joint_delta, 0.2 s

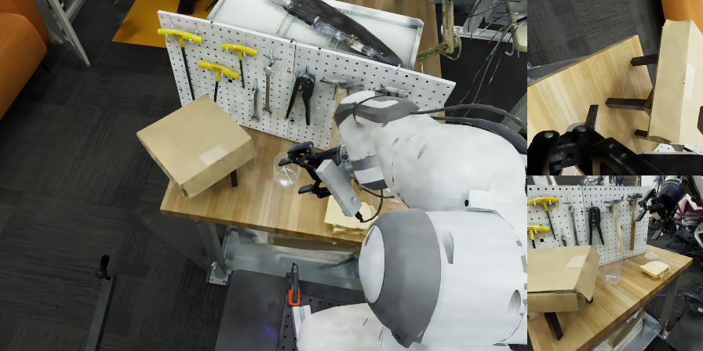R joints 17 -13 -12 -157 64 127 -26, 366 188 269, -1 76 -65, 32 62 72, 87. Camera -130 162 1086, 51 9 -85, 18 -98 0

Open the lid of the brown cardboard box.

R539545517499638520420500
